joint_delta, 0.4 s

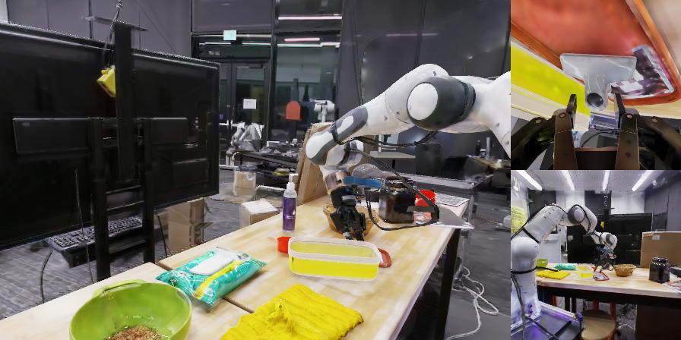R joints -19 41 2 -81 2 84 -19, 520 -161 49, -58 20 -79, -6 -98 -20, 44. Camera -21 611 420, 80 -58 -18, -58 -81 3

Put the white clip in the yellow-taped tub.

R500483500450501543498501
